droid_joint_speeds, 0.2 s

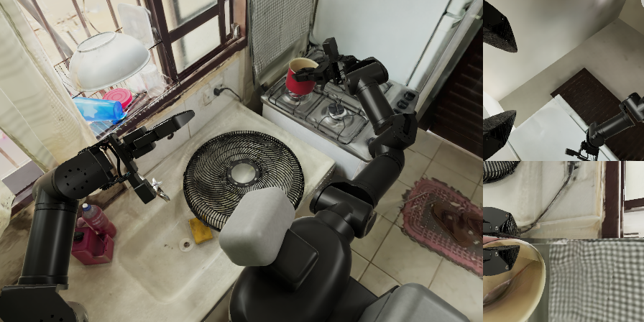R joints 10 -79 -33 -64 -53 33 46, 493 -730 374, 86 8 -50, 9 -100 0, 8. L joints -115 33 -90 -78 -34 -46 47, 379 -102 727, -37 -90 24, 60 -42 -68, 80. Camera -43 214 1265, 38 -43 -82, -75 -66 0

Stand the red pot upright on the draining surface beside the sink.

[-0.13, -0.01, 0.18, -0.15, -0.06, 0.01, 0.08, 1.00, 0.00, 0.00, 0.00, 0.00, 0.00, 0.00, 0.00, 0.14]
